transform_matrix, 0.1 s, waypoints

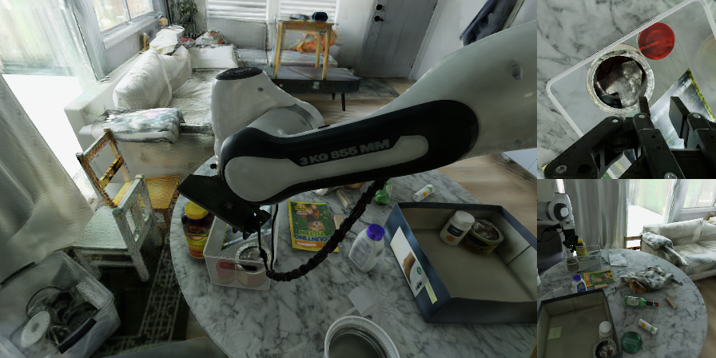R 694 265 136, 0 0 -100, 95 31 0, 26. Camera 366 465 595, 61 -49 -63, -60 -80 5
matrix: -0.308 0.951 0.001 0.694 0.951 0.308 0.001 0.265 0.000 0.001 -1.000 0.136; gripper: 0.026

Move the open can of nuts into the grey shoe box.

matrix: -0.309 0.951 -0.006 0.694 0.951 0.309 0.004 0.268 0.005 -0.004 -1.000 0.086
